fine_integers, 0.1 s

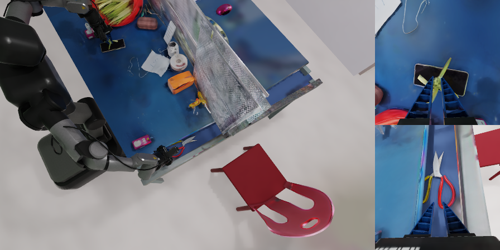R 348 -575 44, 49 16 -86, -2 -98 -20, 22. L 400 279 132, 10 -33 -94, -98 13 -14, 16. Camera 333 -798 1320, 15 24 -96, 84 -54 0
34826,-57522,4428,-28537,1097,-7471,2162,40021,27912,13200,19302,-22466,4736,1639

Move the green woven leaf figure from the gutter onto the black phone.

34826,-57526,4452,-28547,1093,-7468,2082,40175,28842,10938,19424,-22324,4764,1386
